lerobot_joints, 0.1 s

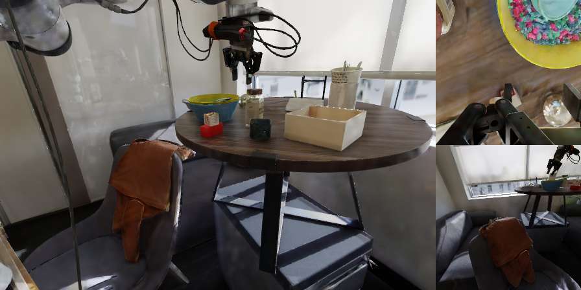R joints 6 39 -48 -61 44 98 -25, 727 -237 127, 27 15 -95, 15 97 19, 57. Camera 73 -610 186, 75 56 -36, 58 -81 -5
{"j1.pos": 6.2, "j2.pos": 39.2, "j3.pos": -48.5, "j4.pos": -61.2, "j5.pos": 44.2, "j6.pos": 97.6, "j7.pos": -25.2, "grip.pos": 64}

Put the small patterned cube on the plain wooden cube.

{"j1.pos": 5.7, "j2.pos": 42.1, "j3.pos": -46.4, "j4.pos": -61.3, "j5.pos": 44.3, "j6.pos": 107.5, "j7.pos": -38.0, "grip.pos": 64}
